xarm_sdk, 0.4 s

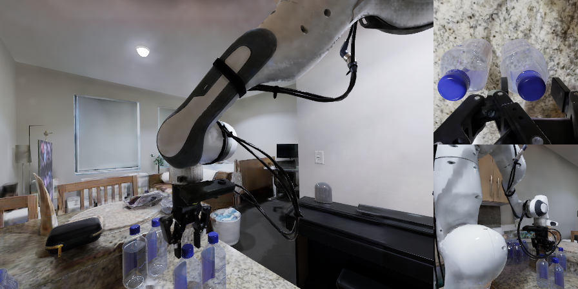R 461 88 176, -1 1 -100, 5 100 1, 52. Camera 109 326 435, 71 -70 1, -70 -71 -2
arm.set_servo_cartesian([460.9, 87.7, 175.5, 179.5, -0.7, 177.3])
arm.set_gripper_position(504)

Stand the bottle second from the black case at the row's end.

arm.set_servo_cartesian([505.6, 83.9, 205.5, 180.1, -0.3, 177.2])
arm.set_gripper_position(540)
